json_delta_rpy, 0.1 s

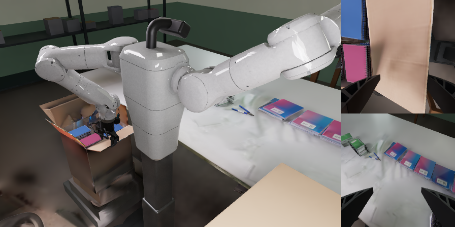R 459 -369 449, 50 31 -81, 52 -85 0, 89. L -42 400 -65, -3 21 -98, 13 -97 -21, 89. Camera -534 -645 779, 58 63 -52, 74 -68 0

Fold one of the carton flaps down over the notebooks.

{"left": {"position": {"x": -1.2, "y": 7.2, "z": 10.5}, "rotation": {"roll": -1.4, "pitch": -0.3, "yaw": 0.0}, "grip": 1.00}}
